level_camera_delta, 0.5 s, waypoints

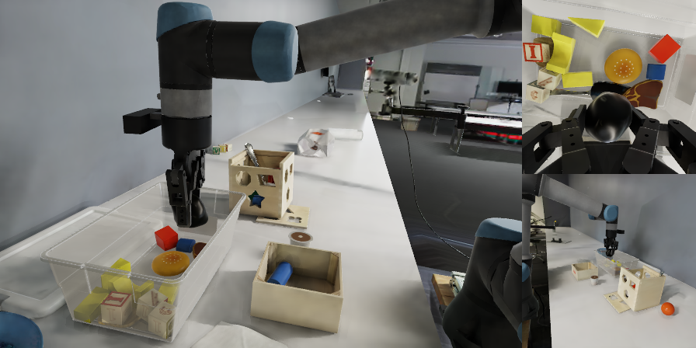R -102 226 519, 3 100 1, 7 -2 100, 46. Camera 361, 2 29 96, 100 -7 0

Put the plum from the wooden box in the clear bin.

R508594500503483495461
